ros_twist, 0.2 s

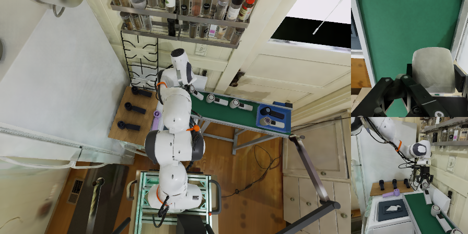R 650 -63 195, -7 -25 -96, 99 -17 -3, 56. Camera 132 -7 1152, 31 3 -95, 6 -100 -1

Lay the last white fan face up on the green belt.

twist: {linear: {x: 0.003, y: 0.032, z: -0.104}, angular: {x: -0.69, y: 0.12, z: -0.01}}
gripper: {position: 0.016}
